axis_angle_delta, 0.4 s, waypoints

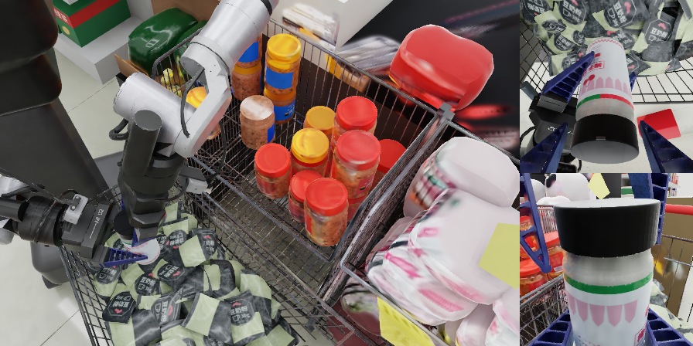R 314 184 220, 50 87 -2, 87 -50 0, 55. L 306 171 288, 1 -35 -94, 100 5 -1, 70. Camera 700 262 1001, -50 19 -84, 35 94 1

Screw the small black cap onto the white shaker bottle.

right position: 0.0 -0.4 -0.7; rotation: -0.86 0.47 -0.19 0.9; gripper: 1.3
left position: 0.1 0.0 0.3; rotation: 1.00 0.07 0.02 10.1; gripper: 7.1
